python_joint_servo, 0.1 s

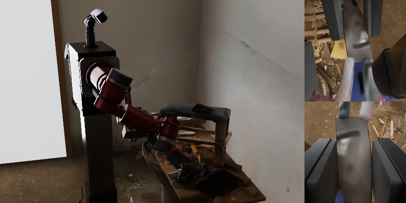R joints 150 -76 -23 109 36 -37 -150, 202 -27 140, -3 63 -78, 100 -5 -8, 20. L joints -76 -108 146 -114 -10 94 43, 207 23 166, -14 -65 -75, -99 14 7, 52. Camera -342 -1652 997, 36 87 -34, 93 -38 0
right.servo_j([2.617, -1.326, -0.404, 1.907, 0.636, -0.653, -2.622])
right.gripper.move(0.020)
left.servo_j([-1.329, -1.894, 2.553, -1.984, -0.172, 1.636, 0.754])
left.gripper.move(0.052)

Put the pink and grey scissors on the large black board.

right.servo_j([2.633, -1.328, -0.390, 1.932, 0.651, -0.677, -2.615])
right.gripper.move(0.010)
left.servo_j([-1.342, -1.905, 2.563, -2.014, -0.173, 1.679, 0.731])
left.gripper.move(0.057)
